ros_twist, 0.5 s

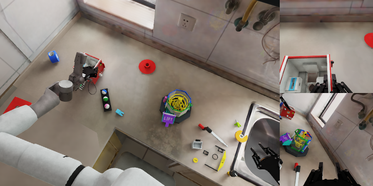R 411 -336 247, 54 84 -5, 71 -43 56, 27. L 475 512 110, 86 4 -51, 4 -100 0, 8. Camera 99 26 1024, 36 19 -91, 47 -88 0

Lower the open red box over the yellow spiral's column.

right_twist: {linear: {x: 0.000, y: 0.000, z: 0.000}, angular: {x: 0.00, y: 0.00, z: 0.00}}
right_gripper: {position: 0.027}
left_twist: {linear: {x: -0.007, y: -0.084, z: 0.129}, angular: {x: 0.00, y: 0.02, z: -0.30}}
left_gripper: {position: 0.000}
